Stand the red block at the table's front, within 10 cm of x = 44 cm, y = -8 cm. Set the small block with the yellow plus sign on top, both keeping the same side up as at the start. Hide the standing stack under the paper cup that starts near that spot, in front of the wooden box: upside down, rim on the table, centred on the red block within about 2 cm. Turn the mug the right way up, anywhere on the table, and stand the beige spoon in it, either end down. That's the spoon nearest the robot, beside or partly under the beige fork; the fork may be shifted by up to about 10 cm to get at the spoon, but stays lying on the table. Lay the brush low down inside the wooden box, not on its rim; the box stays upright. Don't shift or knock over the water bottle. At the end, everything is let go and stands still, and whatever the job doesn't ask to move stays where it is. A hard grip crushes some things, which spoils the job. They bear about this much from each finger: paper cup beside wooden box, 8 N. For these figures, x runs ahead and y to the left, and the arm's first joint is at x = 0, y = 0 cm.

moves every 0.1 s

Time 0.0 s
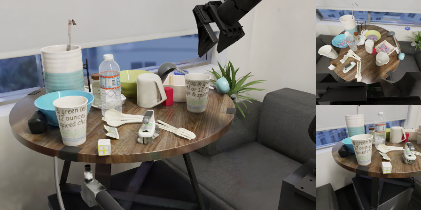C521 R531546464449566555574500568074

R501507496494510500500
R501513491487520500500
R489521485482529498500
R477530480478534496500
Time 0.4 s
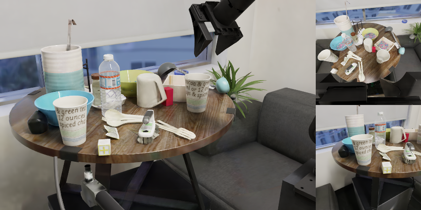C521 R527547461456570556583508555074

R466539477480538493500
R464544477483542491500
R463544480491544491465
R464542484499545491465
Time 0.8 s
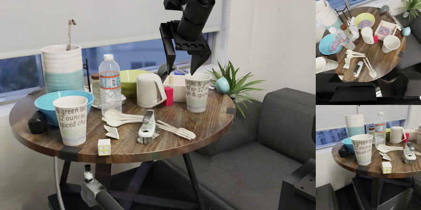C521 R510559453479581554597509525050

R463543486507542493478
R462544488513539494500
R466542491516531495506
R469539493516525497500
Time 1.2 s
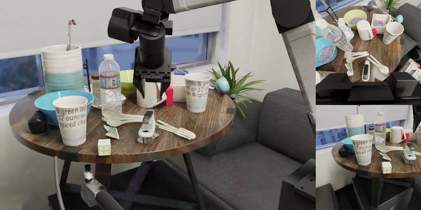C521 R492573447501577564600503494039

R482528498514518497500
R490518501511512498500
R500509503508508498500
R505504504505505497500
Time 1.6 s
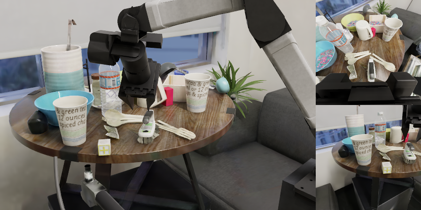C521 R487578446508571570598506483039

R506504504504503496500
R506506502502502496500
R506508502502501495500
R506509501501501495500
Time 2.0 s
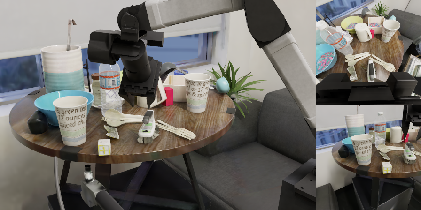C521 R487578447509569571598506482039

R505509501501500495500
R503507500500500497500
R501502500
hold
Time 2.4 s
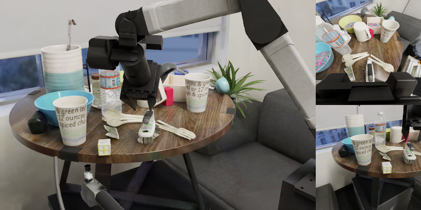C521 R488580447512569572598503481039

hold
R497503504501499501500
R494506509501498503500
R497514516501498502500
R501521520
R506522524501499500500
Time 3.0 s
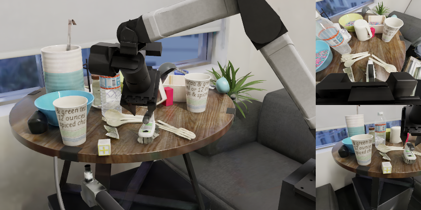C521 R488585449511568572598502483039

R508521527501500500500
R506515522
R503510517500500501500
R500504510
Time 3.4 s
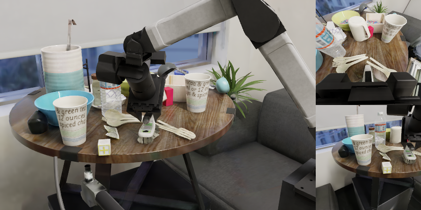C521 R491591455513568572598501481039

R498500506
R499501504
R500501504
R500501503
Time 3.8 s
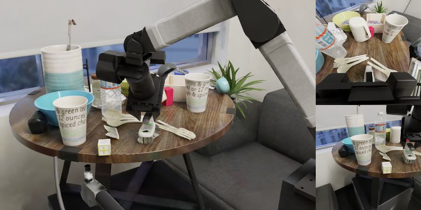C521 R491591456512568573598502482039

R501501503
R501501503
R502501502
hold
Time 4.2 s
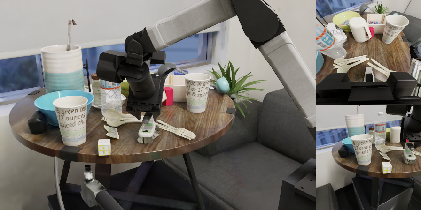C521 R491591457512568573598502482039

hold
R499499498
R499498498
R499498499
R499498499
R499498499
R499498499
R499498499
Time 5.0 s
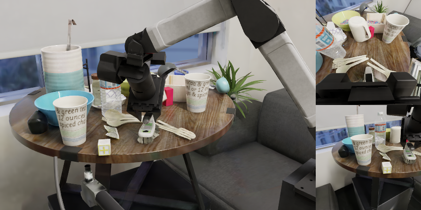C521 R491591457512568572598501482039

R499498499500500501460
R499498499500500501460
R499498500500500501474
R500498500501500500485
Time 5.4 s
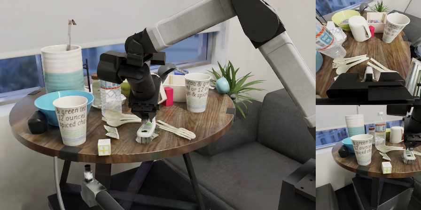C521 R491592456512568572598501482014

R500498500501500500486
R500498500501500500486
R506493497500500497490
R512488493498500494490
R513471490497499493490
R509456489496497494490
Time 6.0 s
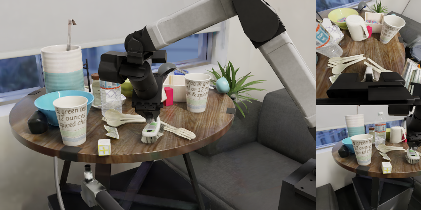C521 R494589455516569570598495482014

R506440494493495497490
R508432498491493498490
R517431508487491498490
R525434518485490497490
